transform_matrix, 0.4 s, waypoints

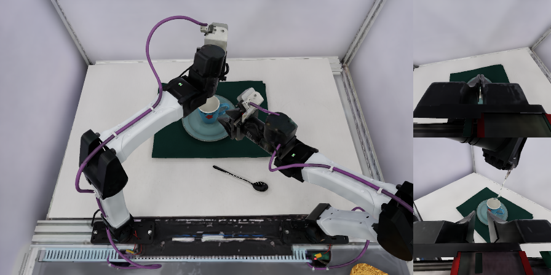R 285 -24 268, 70 71 -8, 72 -70 0, 31. L 442 2 330, 95 -17 -27, -18 -98 -2, 3. Camera -168 6 957, 48 3 -87, 0 -100 -3
right matrix: 0.056 0.715 0.697 0.285 0.059 -0.699 0.713 -0.024 0.997 0.001 -0.081 0.268; gripper: 0.031
left matrix: 0.259 -0.179 0.949 0.442 -0.071 -0.984 -0.166 0.002 0.963 -0.025 -0.267 0.330; gripper: 0.003

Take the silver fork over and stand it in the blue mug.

right matrix: 0.305 0.773 0.556 0.262 0.427 -0.633 0.646 -0.068 0.851 0.040 -0.523 0.211
left matrix: 0.279 -0.178 0.944 0.445 -0.080 -0.984 -0.162 0.002 0.957 -0.030 -0.289 0.320; gripper: 0.000
